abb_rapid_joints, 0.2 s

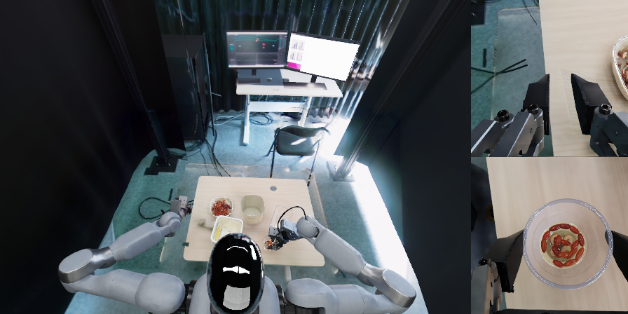R joints -22 13 -26 120 30 -36 -51, 340 -169 88, 8 49 -87, 99 -17 0, 69. L joints -23 -10 73 -124 -102 17 -41, 515 299 151, 74 -6 -67, -9 -100 0, 22. Camera -127 -5 1262, 68 3 -73, 5 -100 0
T_ROB_R: MoveAbsJ [-22.4,13.2,-25.6,120.5,29.9,-35.8,-50.9], vmax, fine, tool0;
T_ROB_R: g_MoveTo 69.5;
T_ROB_L: MoveAbsJ [-22.6,-9.8,72.9,-123.8,-101.8,17.4,-40.5], vmax, fine, tool0;
T_ROB_L: g_MoveTo 21.6;

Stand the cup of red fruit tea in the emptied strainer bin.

T_ROB_R: MoveAbsJ [-21.1,12.7,-25.7,121.0,30.6,-36.5,-51.5], vmax, fine, tool0;
T_ROB_R: g_MoveTo 66.1;
T_ROB_L: MoveAbsJ [-22.7,-9.7,73.0,-123.9,-101.7,17.5,-40.4], vmax, fine, tool0;
T_ROB_L: g_MoveTo 21.7;
